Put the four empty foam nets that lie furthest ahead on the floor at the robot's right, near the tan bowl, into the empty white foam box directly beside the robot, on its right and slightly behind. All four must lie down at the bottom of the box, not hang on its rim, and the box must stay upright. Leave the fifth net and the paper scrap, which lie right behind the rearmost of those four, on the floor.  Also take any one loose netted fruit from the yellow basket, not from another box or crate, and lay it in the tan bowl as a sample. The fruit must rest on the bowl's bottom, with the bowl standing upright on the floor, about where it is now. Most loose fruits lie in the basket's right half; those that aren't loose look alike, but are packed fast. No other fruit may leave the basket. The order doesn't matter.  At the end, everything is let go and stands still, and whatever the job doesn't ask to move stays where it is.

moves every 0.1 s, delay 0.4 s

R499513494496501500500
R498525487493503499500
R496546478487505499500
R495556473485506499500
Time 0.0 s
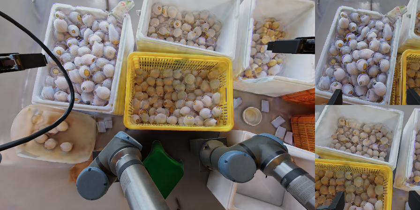C583 R587591302495587548600501508088 L422590287496588547600499510088

R495566471483506500500
R495567471483506500500
R495568472483506500500
R495568473483506500500
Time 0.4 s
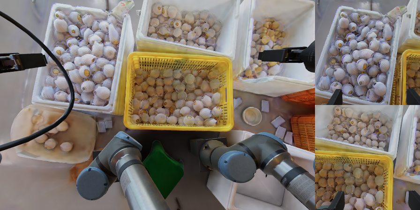C583 R586602297498592539600501504088 L422590287496588547600499510088

R495569474484506501500
R495568475485506501500
R496569476485505501500
R496568477486505501500
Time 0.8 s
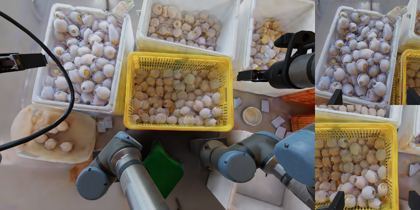C583 R585626286500598519600501496088 L422590287496588547600499510088

R496569478487505501500
R496569478488505501500
R496570479488504502500
R496570479489504502500
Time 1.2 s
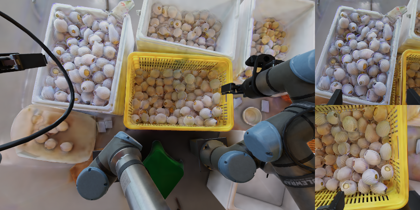C583 R583651277499600500599501489088 L422590287496588547600499510088

R496569480491503502500
R496569480493503501500
R497557484495501501500
R498546488497501500500
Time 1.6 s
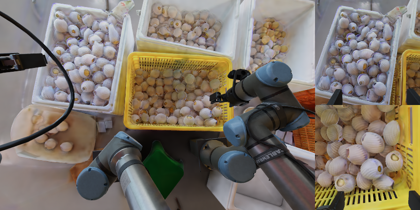C583 R581676270497599485599500483088 L422590287496588547600499510088

R499523494
R499511497
hold
hold
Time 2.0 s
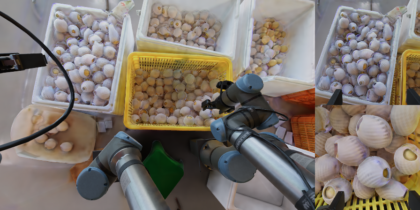C583 R580700263495597476598501480088 L422590287496588547600499510088

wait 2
R500510498
R500521496
R500529495
R500528496
R500522497
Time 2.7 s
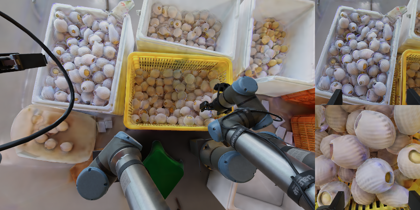C583 R580703262495597476598500480088 L422590287496588547600499510088

R500518497
R500514498
R500515497
R500509498500500500460
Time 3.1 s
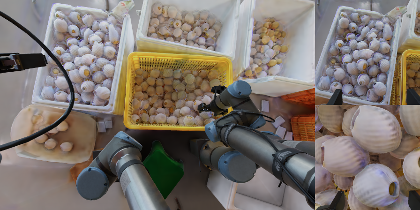C583 R580712261495597476598500480088 L422590287496588547600499510088

R500504499500500500460
R500500500500500500460
R500500500500500500460
R500500500500500500460
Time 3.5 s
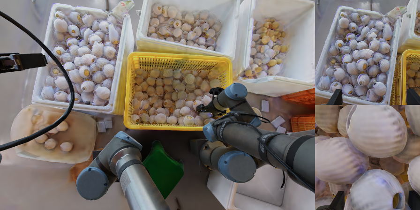C583 R580718260495597476598500480087 L422590287496588547600499510088

R500500500500500500460
R500500500500500500460
hold
hold
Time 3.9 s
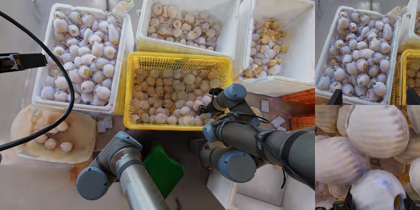C583 R580718260495597476598500480062 L422590287496588547600499510088

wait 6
R501491501
R501482503
R501464506
R501452507501499500490
R508438506502498499490
R516431504502497499490
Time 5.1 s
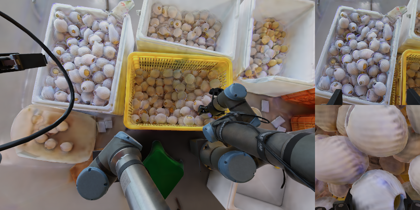C583 R580717260495597476598500480062 L422590287496588547600499510088

R537440501503497499490
R553452499503498500490
R569472497
R572481499502501500490
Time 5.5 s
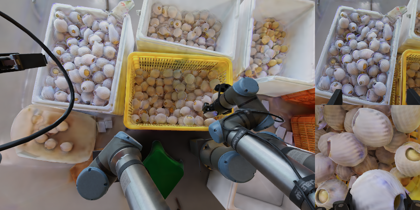C583 R582699261496597476598499481062 L422590287496588547600499510088

R575499498
R574508498
R571525498501500500490
R567533499
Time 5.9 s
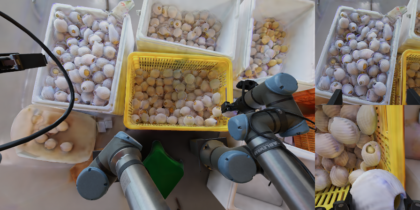C583 R601683261497598479599499484062 L422590287496588547600499510088

R561546498502500500490
R557549499
R554554498
R553554498501500500490
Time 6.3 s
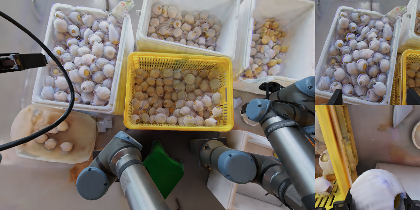C583 R627688260497598480598500483062 L422590287496588547600499510088

R554554497
R556552498
R558550499501499500490
R559550498
